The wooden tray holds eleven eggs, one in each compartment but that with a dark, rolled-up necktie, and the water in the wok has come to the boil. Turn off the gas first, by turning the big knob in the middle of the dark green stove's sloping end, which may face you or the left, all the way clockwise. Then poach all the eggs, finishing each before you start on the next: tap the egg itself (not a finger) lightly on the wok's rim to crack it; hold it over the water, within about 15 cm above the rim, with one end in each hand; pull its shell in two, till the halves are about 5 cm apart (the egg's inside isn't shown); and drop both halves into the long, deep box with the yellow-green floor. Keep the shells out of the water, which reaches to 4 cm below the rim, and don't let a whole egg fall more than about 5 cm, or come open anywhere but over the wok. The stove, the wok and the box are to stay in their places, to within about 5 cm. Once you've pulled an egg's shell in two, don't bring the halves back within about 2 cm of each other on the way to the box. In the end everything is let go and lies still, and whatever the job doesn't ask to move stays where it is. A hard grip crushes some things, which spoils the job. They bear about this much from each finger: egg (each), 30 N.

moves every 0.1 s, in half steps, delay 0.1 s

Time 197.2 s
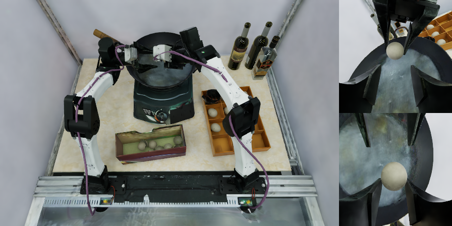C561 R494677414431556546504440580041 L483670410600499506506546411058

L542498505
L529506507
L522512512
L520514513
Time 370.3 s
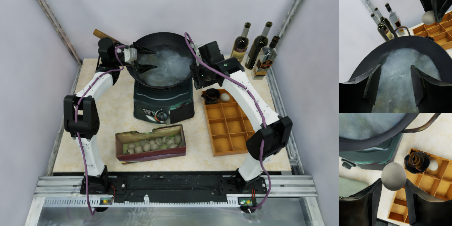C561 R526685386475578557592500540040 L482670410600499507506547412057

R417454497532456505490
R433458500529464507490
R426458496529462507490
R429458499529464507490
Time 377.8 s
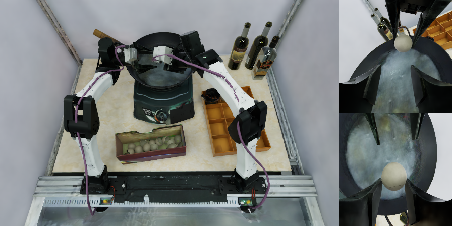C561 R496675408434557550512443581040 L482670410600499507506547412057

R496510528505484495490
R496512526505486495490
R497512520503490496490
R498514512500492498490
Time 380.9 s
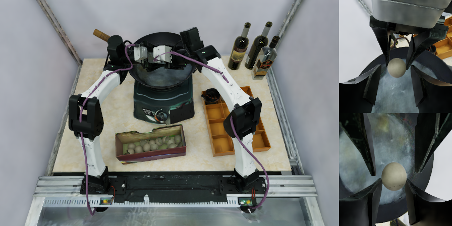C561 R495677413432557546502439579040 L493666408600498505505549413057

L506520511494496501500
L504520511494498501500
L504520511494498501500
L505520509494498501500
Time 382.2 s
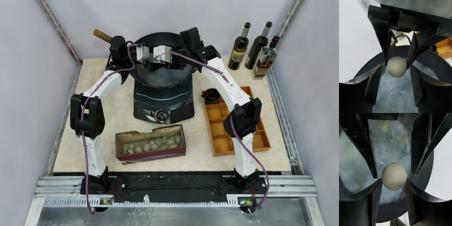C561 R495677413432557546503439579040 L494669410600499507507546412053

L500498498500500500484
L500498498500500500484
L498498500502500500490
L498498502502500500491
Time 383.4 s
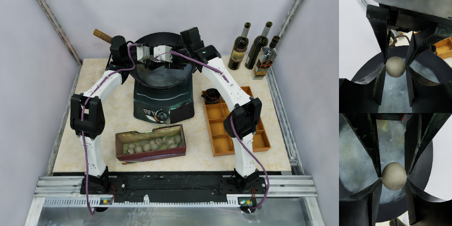C561 R495676413432557546502439579040 L494669410600499506506546411039

R537504510 L462460486
R544506513 L456456483
R545508487492514497490 L446456457502500502490
R547510461488524496490 L438458429501498504490
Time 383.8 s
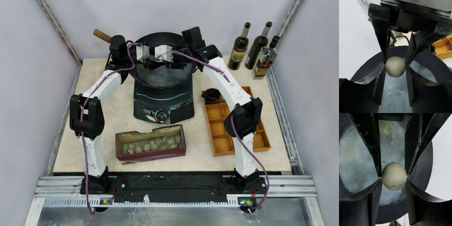C561 R495676412428555543501440580040 L494668409600500507506544410039

R548512443485530494490 L433460412501498506490
R553504432483540491490 L431454400503496505490
R559500432481548489490 L430452402507496505490
R566516431476554484490 L430466402505494507490
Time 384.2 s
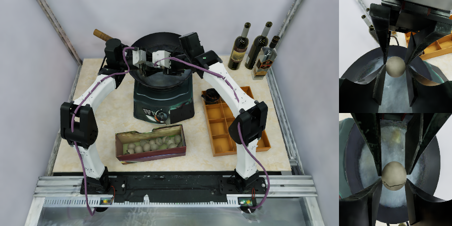C561 R492675401427556540503444583040 L489667398600504508506539408038

R561522449478548486490 L447482427503496507490
R533516430479540493490 L466504420497500508490
R514512411478534497490 L473522417493500509490
R512512397476536496490 L469534402486498510490
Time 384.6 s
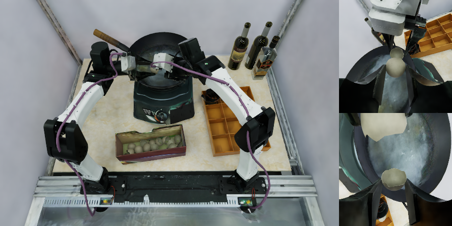C561 R498677395440564549517451585040 L482661387599506511508543410038

R513504415482530499490 L472520419493498507490
R519506418482532499490 L470514420495498507490
R521516418480534499490 L470524422495496507490
R521526406476536496490 L465542413489494508490
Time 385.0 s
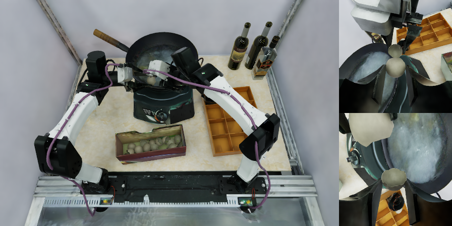C561 R497677382445568549526457587040 L479662374599510512507540409038

R517524420480530497490 L469538428491496507490
R518526422482530497490 L471536431493496507490
R524530425482532497490 L470544433493496507490
R524538415481534495490 L468562422489496508490
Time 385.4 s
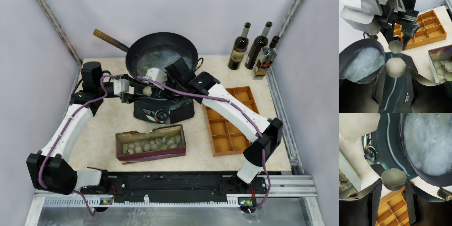C561 R495680371451572548534465587040 L475666363598514513507538408038

R520530426485528496490 L474550435491496507490
R519532430486528498490 L475550439493496505490
R522538435486532498490 L477560440493496505490
R525546429485534496490 L472576431491496507490
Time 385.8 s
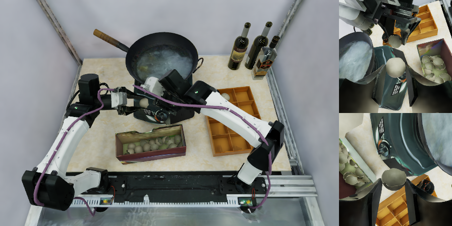C561 R495685360456577547542471586040 L472672353597518515508535407038

R520536440488528498490 L479560444493498505490
R521538443488528498490 L478558448495498505490
R525542443490528496490 L480566446493498505490
R524546439490528496490 L477580440491498505490
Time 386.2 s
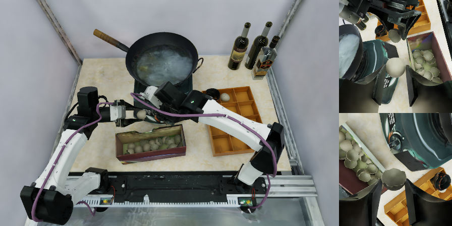C561 R494691351461580545549477584040 L469680345596522516508533406038

R521540447492524497490 L482568449491498505490
R519534454492524499490 L485556455493498503490
R522528465494524499490 L488550464493498503490
R521526467496522499490 L488552464494500501490
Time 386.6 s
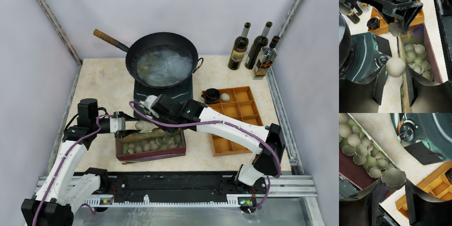C561 R494697343465583543555482581040 L467688337595525517509532406038

R521522471498518498490 L487546468494500501490
R522518475498516498490 L490540474
R521514481500516498490 L492534476
R521514483500514498490 L494532477494500499490
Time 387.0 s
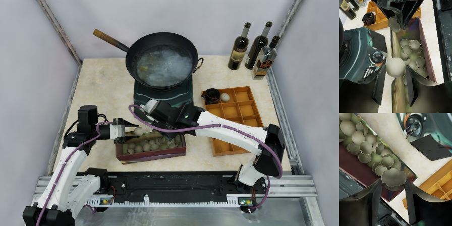C561 R494700338467585542559484579040 L465693334595527518509531405038

R523514483501514496490 L496530477494500499490
R523514485503512496490 L496528477494500499490
R523514485503512496490 L495530479494500499490
R524512488503510496490 L497528483492502499490
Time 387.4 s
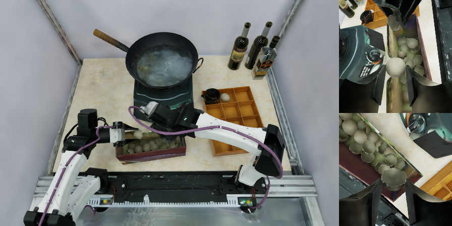C561 R494701336468585541562486578040 L464695331594528519510531405038

R521508493503510496490 L496524487492502497490
R521504497505508497490 L497518491494500497490
R522502499505508497490 L499516492
R522502499505506497490 L501514492495502495490
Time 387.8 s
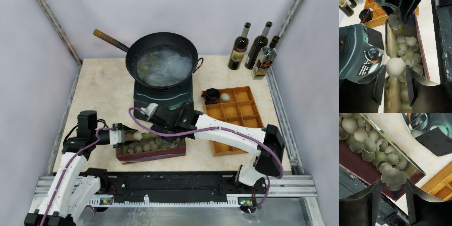C561 R494702335468586541563486577040 L464696330594528519510531405038

R522502499505506497490 L501514494494502497490
R518502499505506497490 L501508496
R512500500505504497490 L501500496
R506502499 L503500496
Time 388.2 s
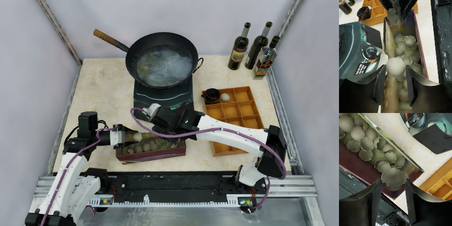C561 R496702335470585543564485575040 L463698330594529519510529405038

R506504499 L503498494
R504504499 L505496495
L503494496
L502496498
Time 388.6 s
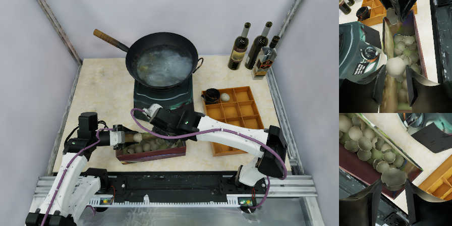C561 R496702335471585544565483574040 L464698329594528518510528405038

hold
hold
hold
hold
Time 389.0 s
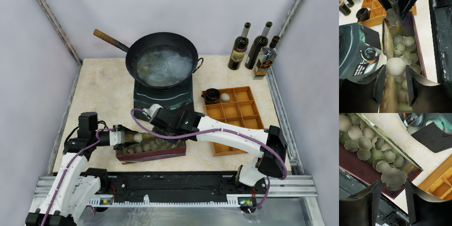C561 R496703335471585544565483574040 L464698329595527517509528405038

hold
hold
R498500500500500502514 L500500502500500500521
R498500502500500502511 L500500500500500500521
R498500502500500502509 L500500500500500500518
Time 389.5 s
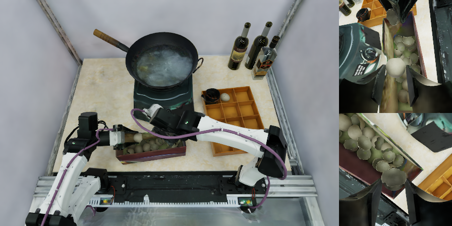C561 R497703335472585544565483574046 L464698329595527518509529405048

hold
hold
hold
hold
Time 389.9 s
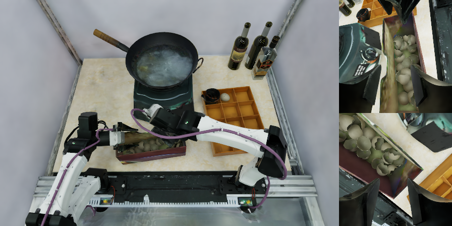C561 R497703335472585544565483574051 L464698329595527518509529405058

R512488502 L494486499
R524474504 L486472498
R548476520496498499500 L484454510500500498500
R569482535494498497500 L486438524
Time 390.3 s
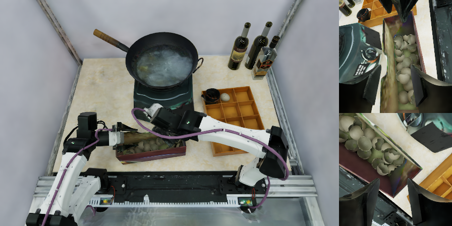C561 R497701335470584544565484574051 L463696330594527518510530405058

R578494543493498495500 L492440525501504496500
R580512543489494492500 L502448537501506494500
R575524540485490490500 L511454546501506494500
R574530544485488490500 L517454559503504492500
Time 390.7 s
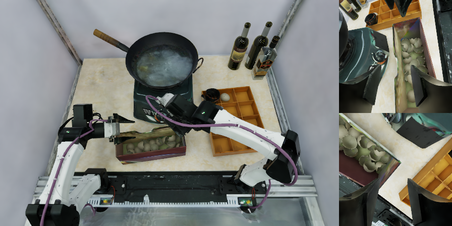C561 R508698343470585544568486572051 L462688335595526518509531405058

R554526529487488492500 L515460549505504493500
R552528527487486494500 L518456553507504493500
R552526529485484496500 L521450558507504491500
R563530536483486495500 L525444571507506491500
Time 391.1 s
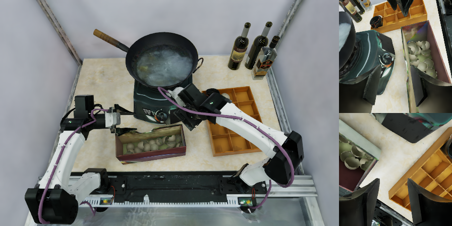C561 R518701350473588540568488572051 L463685343596523517509531405058

R554526531486488496500 L521454558505504493500
R551534526483486495500 L521456558507504493500
R551542526479484495500 L521456560507504491500
R561550534475486494500 L525452571507506491500
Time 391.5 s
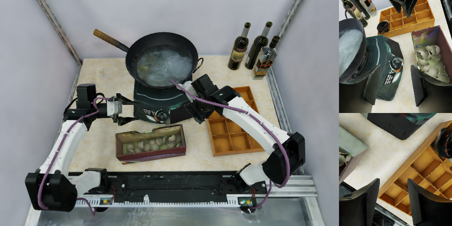C561 R527702357473589537568491573051 L466681352597520516509533406058

R551542526479488495500 L521460560505504493500
R547536526478486497500 L521460560507504493500
R544528529480484499500 L523460560507504493500
R554530541478486499500 L527458573509504491500
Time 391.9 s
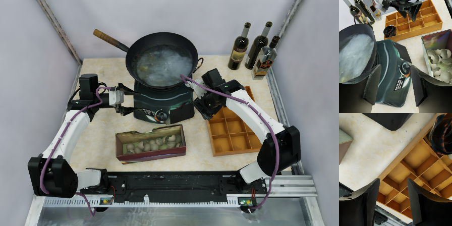C561 R537709362475593528567495574051 L468677362598516515508535407058

R545524537482490499500 L523466560507504493500
R543522537484488501500 L523470560507504493500
R543520537482486501500 L524466565507504491500
R551522549479488503500 L528462577509504491500
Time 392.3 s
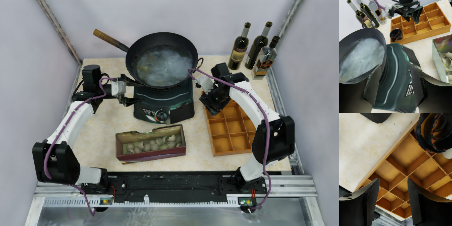C561 R546713368477595521567500574051 L470675371598513513508537407058

R544520539482490501500 L525470563507504493500
R543522537482490501500 L524472565507504493500
R539520537481488503500 L524470567507504493500
R544518552481488503500 L528470579507504491500
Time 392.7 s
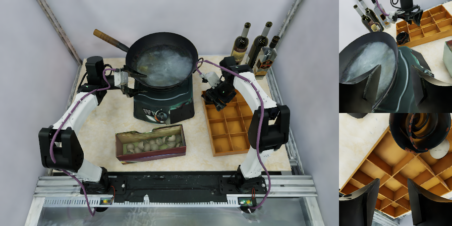C561 R554716376478596515566503575051 L473673381599509511507540408058

R538518540483492503500 L525478563505502493500
R538520538483492503500 L525482563505502493500
R530516541483490505500 L526480565507502493500
R530512553483490505500 L529476575509502491500
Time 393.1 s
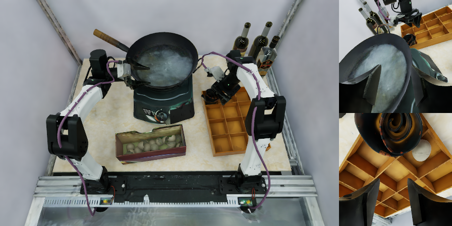C561 R562718386479597512566505575051 L476672391599505509506541409058

R526516543485492506500 L524482565507502493500
R520528517483494505500 L521486556505500495500
R509532495483494505500 L521482548505500495500
R503532494485494506500 L521478546507500495500
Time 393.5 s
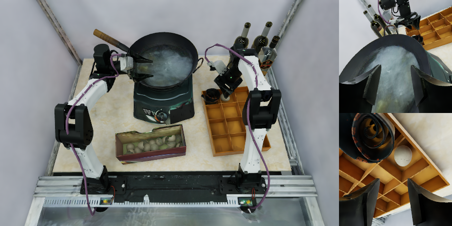C561 R566720395479597510565506576051 L478672400600502507506544410058

R500532500489494506500 L520484542505500495500
R502530502491496507500 L516488537
R501526504491496507500 L515490533
R501524506493496507500 L515488531
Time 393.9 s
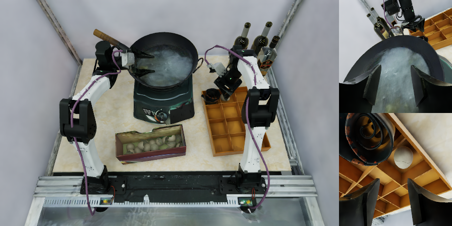C561 R567723395479598507564509576051 L480671405600500505505546411058

R501524506493496507500 L516488529501496496500
R501524506493496507500 L516490529
R501520504495496507500 L514492527
R499516504495496507500 L513492522
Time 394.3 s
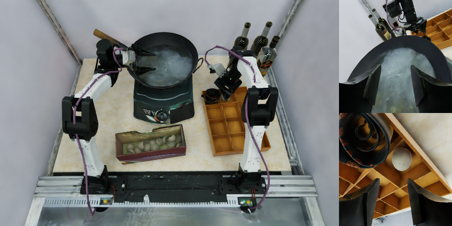C561 R567725396479598505564510576051 L480671407600499505505547412058

R498512502495498507500 L511488518
R496512501495498507500 L510488514
R496512499495498507500 L510490514
R496512499495498505500 L510492514
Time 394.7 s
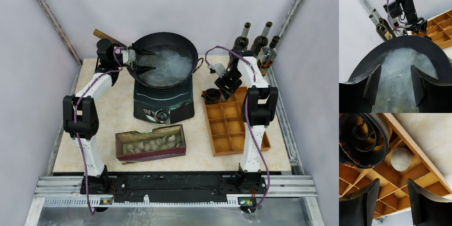C561 R568726396479598505564510576051 L481671408600499505505547412058

R498512500495498505500 L510494514
R498508500 L508494511
L504498511
R499498496 L500500510
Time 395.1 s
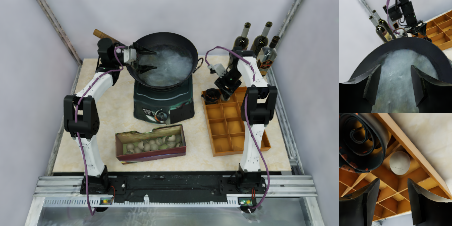C561 R567728397476597504563512577051 L482670408600499504504547412058

R499496496 L498500510
R499496494 L499500506
R501496496
R501498496
